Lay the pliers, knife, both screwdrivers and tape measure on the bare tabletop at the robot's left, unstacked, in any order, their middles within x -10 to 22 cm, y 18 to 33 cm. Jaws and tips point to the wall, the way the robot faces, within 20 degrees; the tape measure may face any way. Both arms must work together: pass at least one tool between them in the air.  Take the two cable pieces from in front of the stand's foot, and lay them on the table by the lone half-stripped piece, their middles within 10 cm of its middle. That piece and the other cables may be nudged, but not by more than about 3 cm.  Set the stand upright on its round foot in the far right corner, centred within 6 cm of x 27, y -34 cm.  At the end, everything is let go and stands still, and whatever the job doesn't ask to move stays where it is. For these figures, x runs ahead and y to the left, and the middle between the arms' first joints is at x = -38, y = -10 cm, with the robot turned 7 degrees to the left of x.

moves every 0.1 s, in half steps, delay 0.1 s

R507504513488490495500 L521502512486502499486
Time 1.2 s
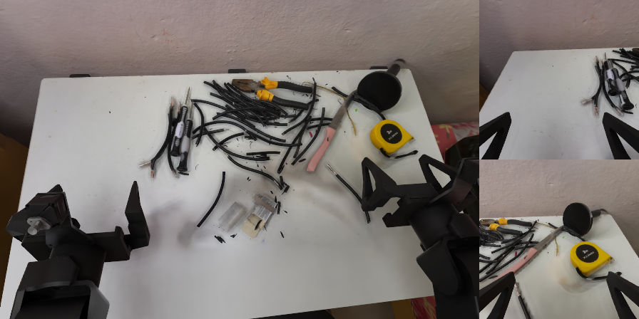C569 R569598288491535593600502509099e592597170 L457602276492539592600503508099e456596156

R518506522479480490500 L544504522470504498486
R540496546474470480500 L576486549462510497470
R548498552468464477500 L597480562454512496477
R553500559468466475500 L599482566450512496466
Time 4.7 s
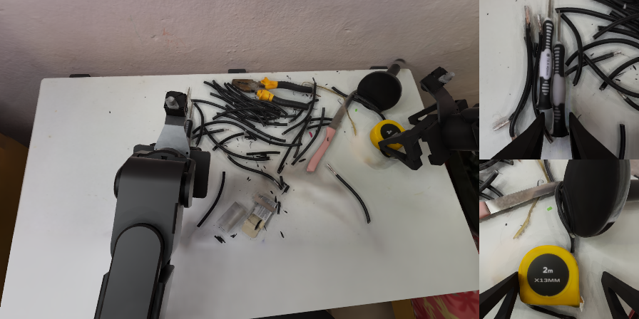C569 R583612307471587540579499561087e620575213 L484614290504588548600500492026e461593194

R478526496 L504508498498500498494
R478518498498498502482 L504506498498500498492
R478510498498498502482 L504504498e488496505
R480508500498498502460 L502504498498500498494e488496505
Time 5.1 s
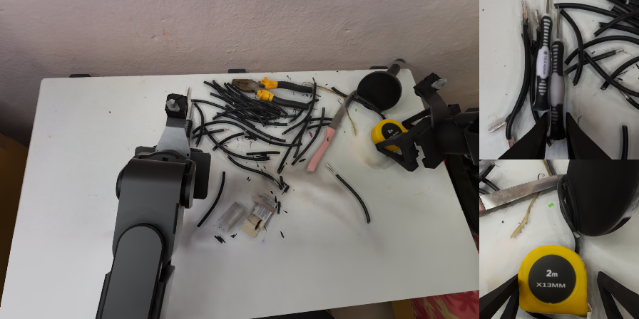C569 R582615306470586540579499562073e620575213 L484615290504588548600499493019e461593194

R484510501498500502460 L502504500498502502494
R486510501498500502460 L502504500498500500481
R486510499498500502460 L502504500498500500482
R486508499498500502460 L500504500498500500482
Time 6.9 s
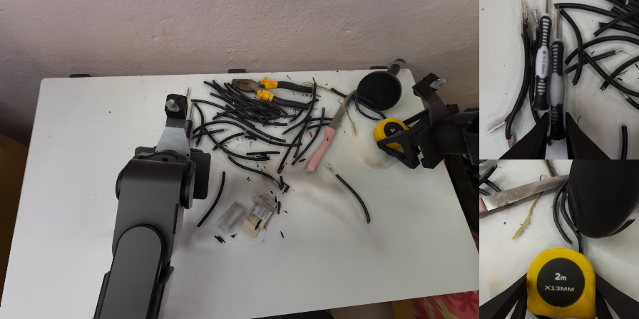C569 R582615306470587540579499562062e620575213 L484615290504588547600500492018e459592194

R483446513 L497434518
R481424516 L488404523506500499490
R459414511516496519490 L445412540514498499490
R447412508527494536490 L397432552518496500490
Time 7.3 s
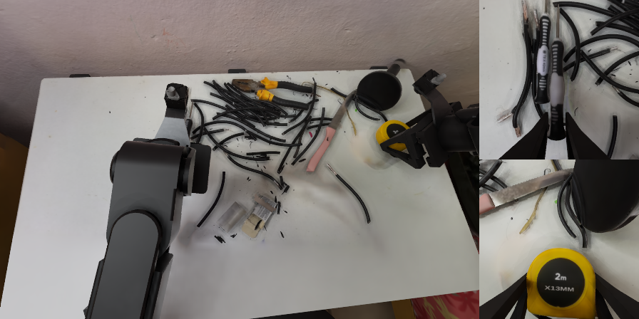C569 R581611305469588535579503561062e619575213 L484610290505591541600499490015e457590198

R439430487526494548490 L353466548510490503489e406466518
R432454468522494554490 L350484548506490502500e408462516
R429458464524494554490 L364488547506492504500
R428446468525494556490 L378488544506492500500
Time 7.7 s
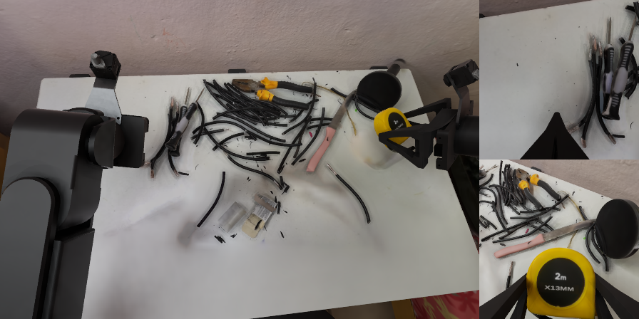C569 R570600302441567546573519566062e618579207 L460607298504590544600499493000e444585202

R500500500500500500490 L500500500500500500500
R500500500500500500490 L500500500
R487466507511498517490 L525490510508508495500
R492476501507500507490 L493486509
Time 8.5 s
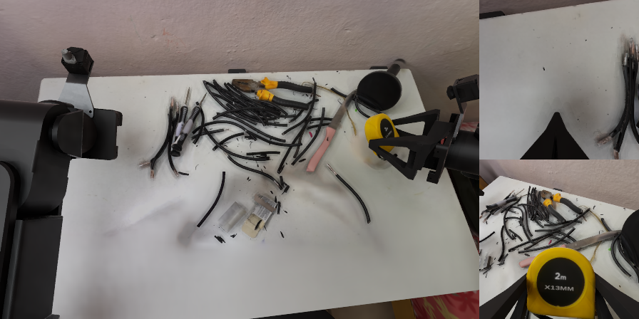C569 R565599299431555547568528568062e616583202 L453610300504591542600498493000e440583203

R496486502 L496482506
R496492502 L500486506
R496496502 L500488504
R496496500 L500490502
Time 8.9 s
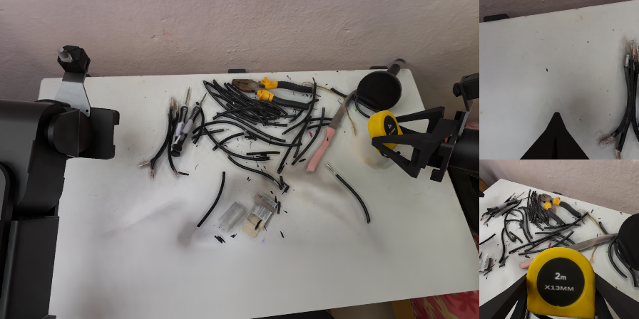C569 R565597299431554548568527568062e616583202 L453609300504590543600499493000e439582203

R496498500 L500494502
hold
hold
hold
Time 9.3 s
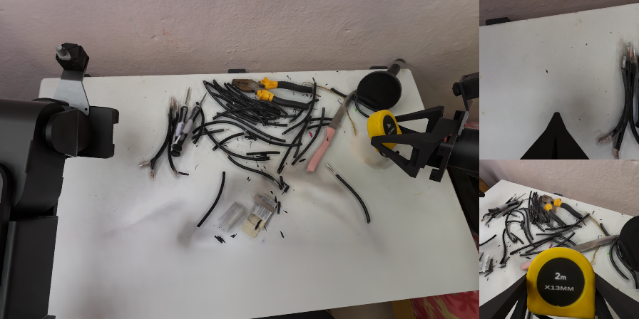C569 R565597299431553548568527568062e615583202 L453608301504590544600499493000e439582203

hold
R485490491505498512490 L516490505
R469478483512496527490 L533482511
R450472472515494541490 L566472524502502500514
R443468465516494548490 L597464536504504498505
R443468465516496549490 L621474540504520498507
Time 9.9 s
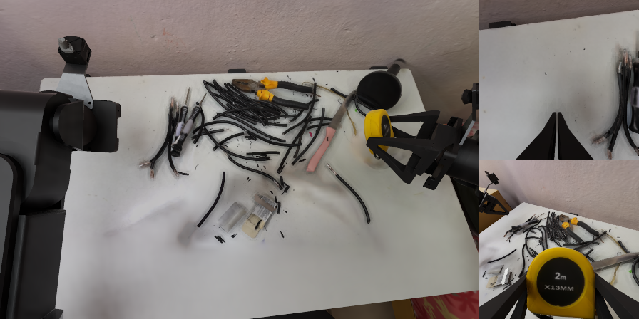C569 R557591296419531550559534573062e612586198 L456605302502590544600499496004e441582206

R443468465516496549490 L615484538504530500500e528482547
R445468467516494549490 L597500534502528502511e518478544
R446472469516494549490 L592512530502528504508
R450482476514496549490 L579522521498520500507
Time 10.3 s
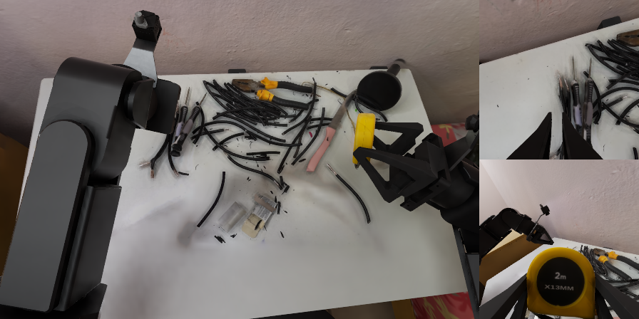C569 R545580288413491548541540582062e602592193 L476601310510587547598501478013e448579214

R448488480512496549490 L571528514496516500500
R441492487507496541490 L546534508498508500500
R434492493503496532490 L526538502
R423492506503498516490 L518530498
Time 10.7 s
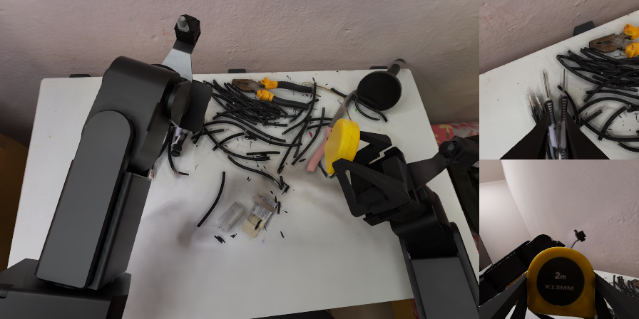C569 R533575283419459542525541588062e587595192 L486604313515587548595500470017e451578217

R412494523 L517524493494502501500
R432484526 L514516495
R450488520e485494531 L514516495
R481498514e512494521 L514514495
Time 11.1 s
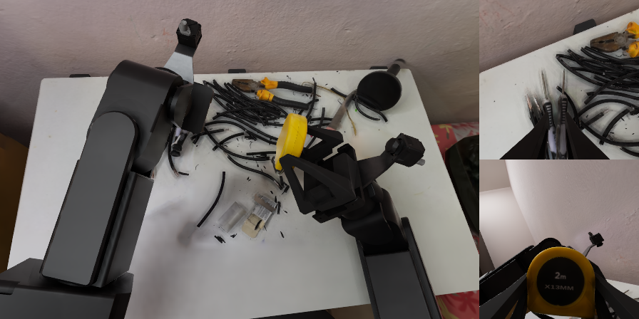C569 R518574285423454543523542588062e575596194 L486606313515587547595500470017e452578217

R490506503500494494490 L514512495
R503504508500496494490 L512508497
R503504508 L504506498
R503500508 L500504498
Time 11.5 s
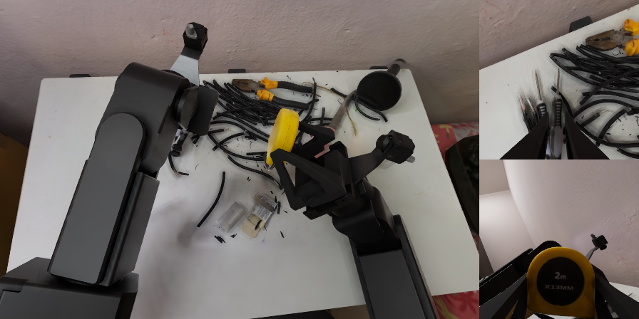C569 R516574285423453543523543587062e575596195 L488607313515587546595500469017e453578218

R503502506
R504502504
hold
hold
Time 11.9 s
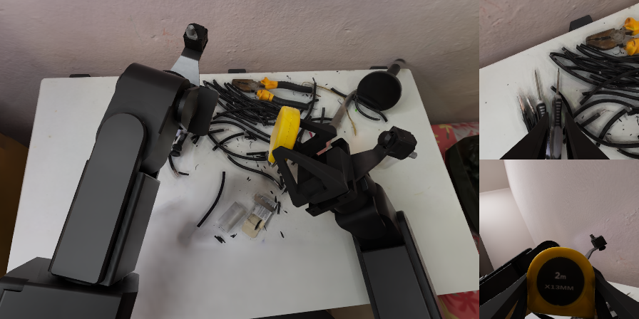C569 R516574286422455542523542588062e576596196 L488607313515588546595500469017e453578218

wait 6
L500508500
L498514498
L496520496
L497526494
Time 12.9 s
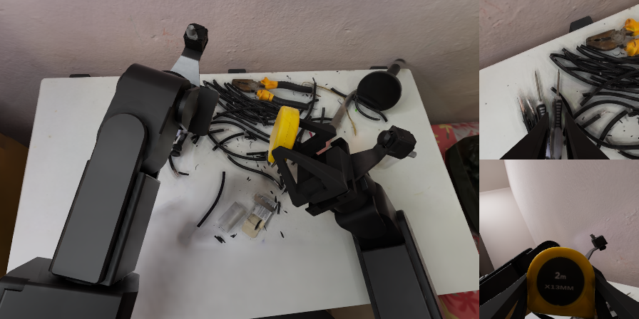C569 R516574286421455542522542588062e576596197 L488608313515587547595500469017e453578218

L495530492
L497532490
L497532492
L497530492
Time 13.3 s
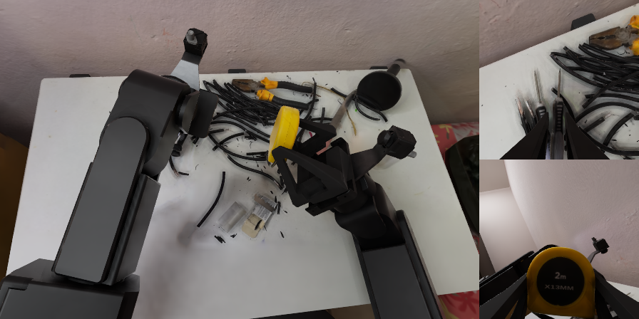C569 R516574286421455542522542588062e576596197 L488610313515587547595500469017e453579217

L499524492
L499520490
L499516492498500500496
L499514492
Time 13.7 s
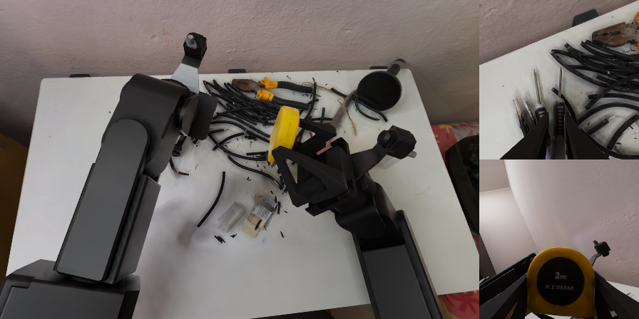C569 R516574286421455542522542588062e576596197 L488612313515587547595500470017e453579217

L499514492498500500494
L499514492
L499512492498500500488
L499512494498500500488
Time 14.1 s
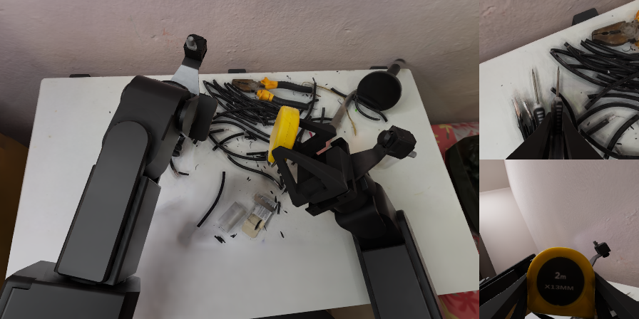C569 R516574286421455542522542588062e576596197 L488612313515587547595500470011e453579217

L499510494498500500490
L499510494496500500490
L499510494498500500490
L499510494
L499510494
L500510494
L500510494
L499510494
L499510494
L499510494
L500510494
L500508494
L500508494
L499510494496500500514
L499510494
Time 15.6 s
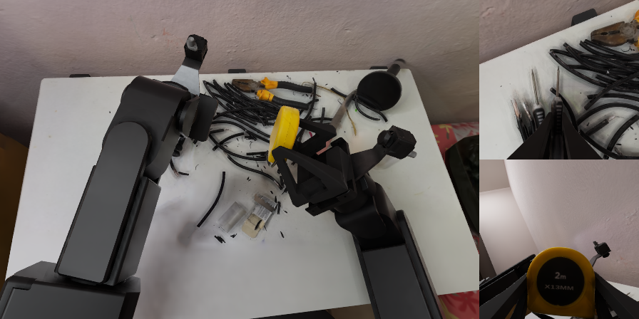C569 R516574286421455542522542588062e576596197 L488612313515587547595500469011e453579217

L498508496
L499488508502500500492
L499486508502500500492
L499486510504500500495
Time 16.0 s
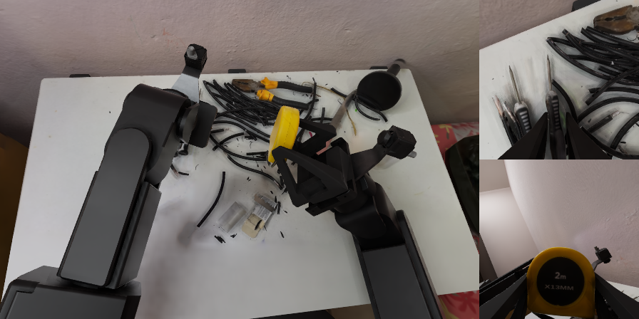C569 R516574286421455542522542588062e576596197 L488615311515588545595499469017e453580216

L501486510
L501488508
L502492504
L502492504
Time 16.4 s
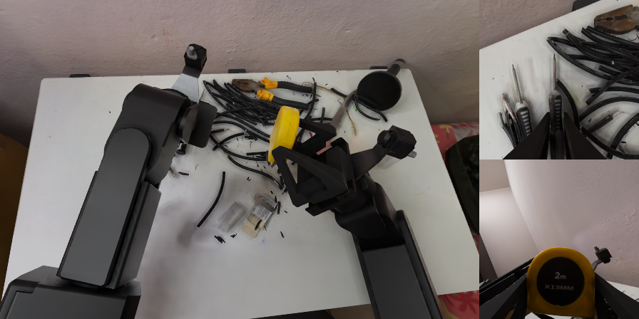C569 R516574286421455542522542588062e576596197 L488615311515588545595500469015e453580216

L502492504
L502494504
L502494504
L502494504
L500496504
L500496504
hold
L500498502500500500485
L500500500500500500485
L500500500500500500488
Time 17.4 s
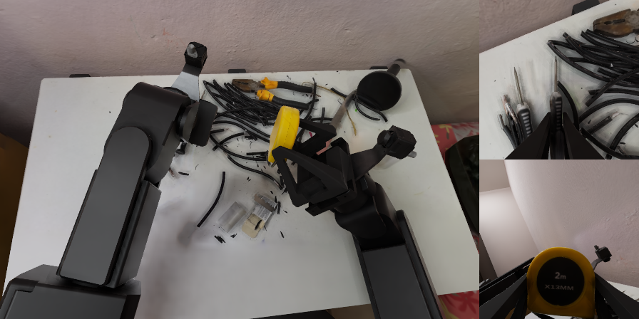C569 R516574286421455542522542588062e576596197 L488615312515588546595500469013e453580216

L500500500500500500488
L500500500500500500488
hold
L498482498
L496464498
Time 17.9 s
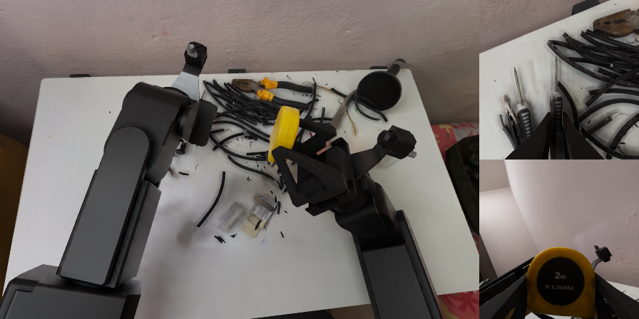C569 R516574286421455542522542588062e576596197 L488615312515588545595500469013e453579216

L478442504
L459432509
L414446517504490500490
L388464519504482500490
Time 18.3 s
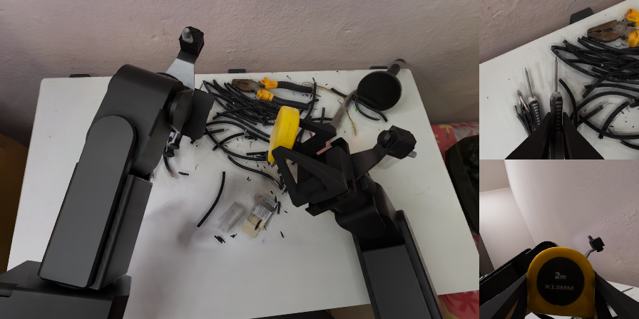C569 R516574286421455542522542588062e576596197 L484606311515588544595500468012e450578217

L380486516500476500490
L378502514498474500490
L380510516498474498490
L376512514496472498490
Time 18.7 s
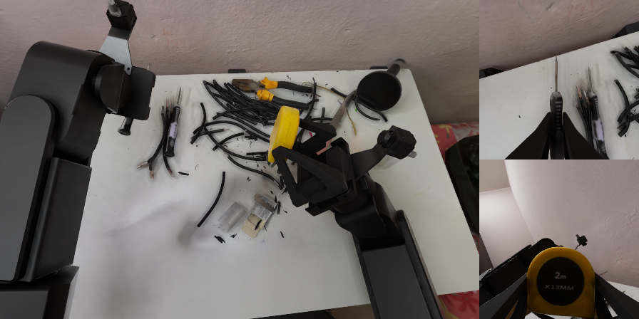C569 R516574286421455542522542588062e576596197 L463603315508588548598501482012e442575217

L397524509496476498490
L423530508498482498490
L462542499496490498490
L482542495496496500490
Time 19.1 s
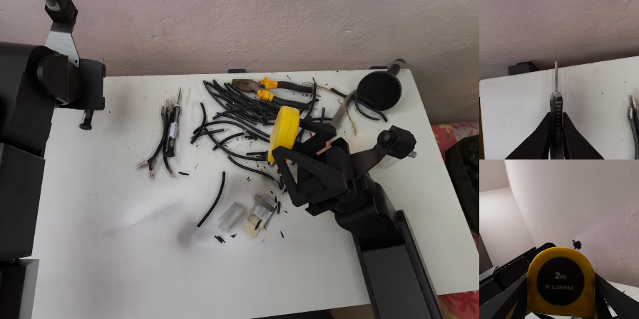C569 R516574286421455542522542588062e576596197 L447606318502587548600500495012e437572217

L489536493
L493536493
L495536492
L497538490
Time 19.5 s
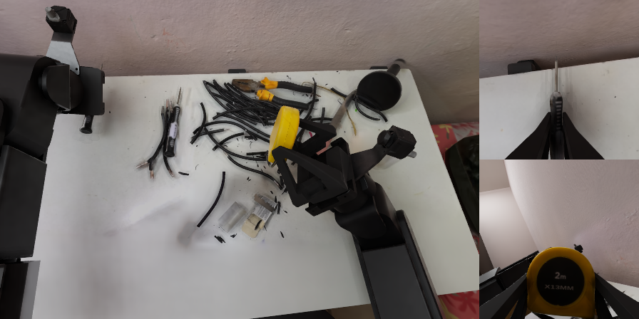C569 R516574286421455542522542588062e576596197 L445611319502587549600500496012e437572217

L497528490496498500518
L497522490494498500518
L499518490496500500515
L499518490
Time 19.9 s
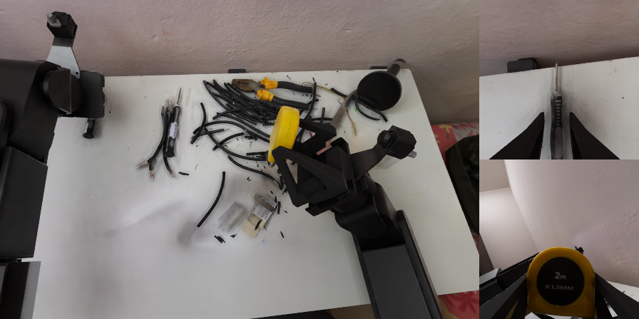C569 R516574286421455542522542588062e576596197 L444613319502587549600500497028e437572217

L499516490
L499516490
L499510494
L499510494
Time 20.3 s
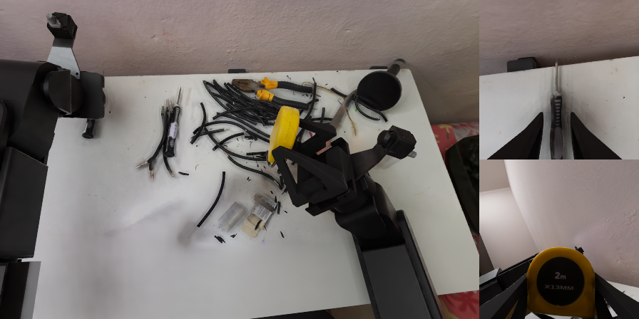C569 R516574286421455542522542588062e576596197 L444613319502588548600500497029e437572217

L498508496
L500506496
L500506496
L500504496
L500504496
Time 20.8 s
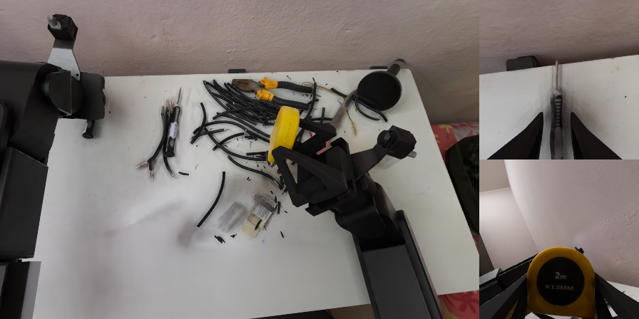C569 R516574286421455542522542588062e576596197 L444613318502588548600500497029e437572217

hold
hold
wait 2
L497476508
L497456516
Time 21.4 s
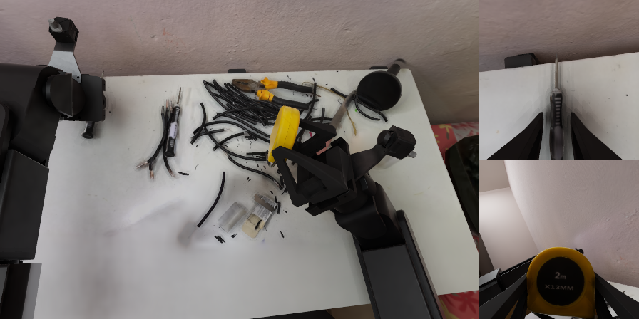C569 R516574286421455542522542588062e576596197 L444614317502588547600500497029e437572216

L509422517502500494500
L521390518503498490500
L551386508501494466513
L581402491493492441513
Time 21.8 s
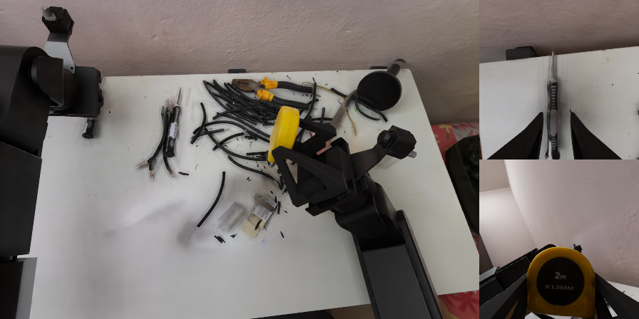C569 R516574286421455542522542588062e576596197 L446606315507592539600492499032e438572217

L600426476487492435517
L607434471487492435511
L601438466485490435516e483498493
L590450457483492440512e465494485
